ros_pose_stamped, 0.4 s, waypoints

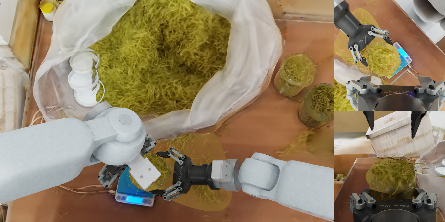R 313 40 100, 2 90 -44, 100 -2 0, 85. L 308 76 210, 0 0 -100, -74 67 0, 101. Camera 133 -27 1250, 29 3 -96, 10 -100 0
right_pose: {position: {x: 0.3134, y: 0.0404, z: 0.0999}, orientation: {x: -0.606, y: -0.595, z: -0.377, w: 0.370}}
right_gripper: {position: 0.0846}
left_pose: {position: {x: 0.3082, y: 0.0764, z: 0.2100}, orientation: {x: -0.403, y: 0.915, z: 0.000, w: 0.002}}
left_gripper: {position: 0.1010}

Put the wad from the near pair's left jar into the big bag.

right_pose: {position: {x: 0.3148, y: 0.0667, z: 0.0919}, orientation: {x: -0.596, y: -0.606, z: -0.369, w: 0.377}}
right_gripper: {position: 0.0737}
left_pose: {position: {x: 0.3083, y: 0.0766, z: 0.2104}, orientation: {x: -0.402, y: 0.916, z: 0.000, w: 0.002}}
